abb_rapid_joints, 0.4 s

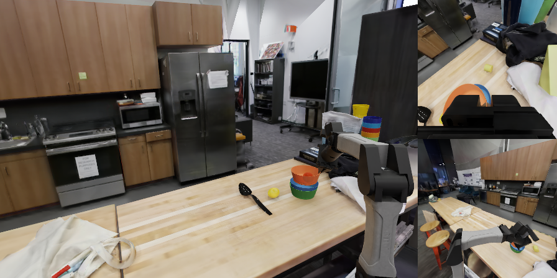R joints -36 99 92 -34 -2 14, 388 -256 125, 64 -41 -66, -67 -71 -21, 1. Camera -213 547 572, 87 -41 -29, -44 -90 -6
MoveAbsJ [-35.5,98.7,91.8,-34.2,-2.1,14.4], vmax, fine, tool0;
g_MoveTo 0.9;

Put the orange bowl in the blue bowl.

MoveAbsJ [-35.6,99.3,84.7,-25.6,-2.8,14.0], vmax, fine, tool0;
g_MoveTo 0.0;
